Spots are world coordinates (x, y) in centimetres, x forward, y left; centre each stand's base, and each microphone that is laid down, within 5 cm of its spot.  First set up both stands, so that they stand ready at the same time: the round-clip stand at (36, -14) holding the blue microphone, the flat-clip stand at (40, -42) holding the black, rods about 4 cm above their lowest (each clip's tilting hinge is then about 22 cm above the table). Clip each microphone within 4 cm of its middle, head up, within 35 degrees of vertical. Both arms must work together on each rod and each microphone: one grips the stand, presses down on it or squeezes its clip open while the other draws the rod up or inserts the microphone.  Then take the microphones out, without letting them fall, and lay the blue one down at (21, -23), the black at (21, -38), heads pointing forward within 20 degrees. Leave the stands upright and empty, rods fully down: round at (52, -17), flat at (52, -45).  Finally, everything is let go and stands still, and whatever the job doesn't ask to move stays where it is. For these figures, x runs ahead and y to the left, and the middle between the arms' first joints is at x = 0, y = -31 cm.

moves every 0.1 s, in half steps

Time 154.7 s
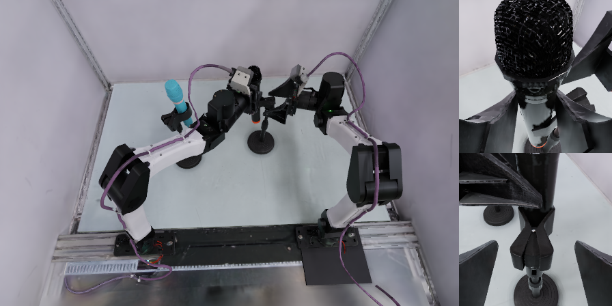C561 R531670395404505526526501596085 L521660401553502585585490448036

R500508500
R500508500
R500508498
R500508498
R500508498
R500508498
R513512483496492500500 L498498502500498498534
R524518465494486500500 L498498502500498500534
R554514465496490500500 L498498502500498500533
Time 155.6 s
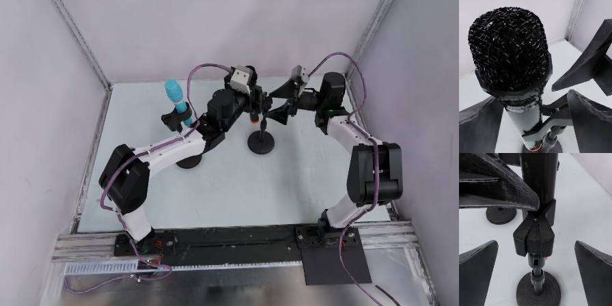C561 R532671394403506525525503597085 L522658401553500585584487448068

R580508468498496500500 L496508500
R575502476502500500500 L496518502
R557500479502500500500 L496524504498498506500
R525506479 L487524489498498506500
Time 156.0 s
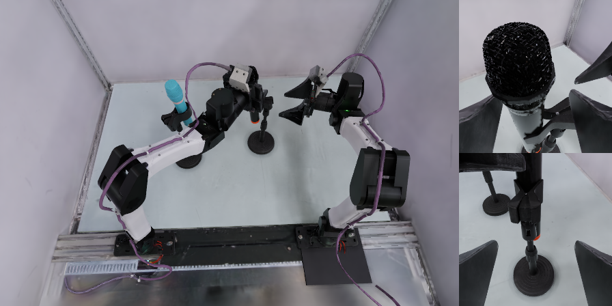C561 R544669394404506529529502596085 L521656401553498585584487448069

R509508480 L477524477496496506500
R501506482 L463530450496498508500
R501506484 L454538429494498508500
R501504484 L457544436493498510500
